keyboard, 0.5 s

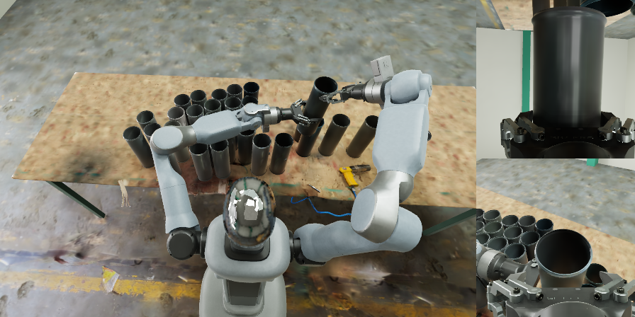R 332 651 682, -35 67 65, 89 0 47, 103. L 335 788 723, 99 2 14, -14 -4 99, 88. Camera 1224, -1 85 53, 100 1 0

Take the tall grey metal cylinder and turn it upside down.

R> d10 r17 s18 L> r10 s1 k4 l1 x41
